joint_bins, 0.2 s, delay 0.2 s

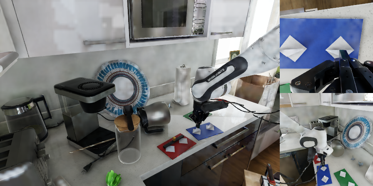R joints -35 -2 0 -137 1 136 1, 405 -281 48, 0 0 -100, 61 79 0, 0. Camera 281 533 576, 49 -78 -38, -85 -52 -3

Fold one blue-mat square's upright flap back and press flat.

128 130 128 128 128 130 128 1
